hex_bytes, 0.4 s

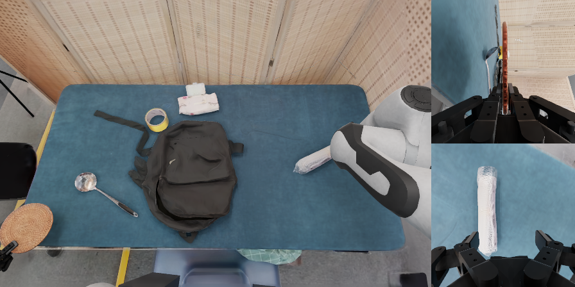R 422 689 275, 13 99 6, 46 -1 -89, 79. L -647 789 -1, 62 10 78, 7 -99 8, 7. Camera 888, -1 91 41, 100 1 0

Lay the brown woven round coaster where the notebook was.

8008008008008008001207FA7F280180480280FFF1
